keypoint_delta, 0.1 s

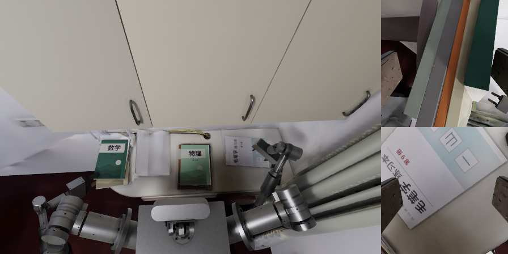R 417 1140 488, 2 96 29, 74 18 -65, 78. L -566 1265 375, 63 41 66, 28 -91 30, 77. Camera 1296, 1 86 51, 100 -1 0

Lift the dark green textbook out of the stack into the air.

R501498501505501497498499503 L500499499502498502497505501
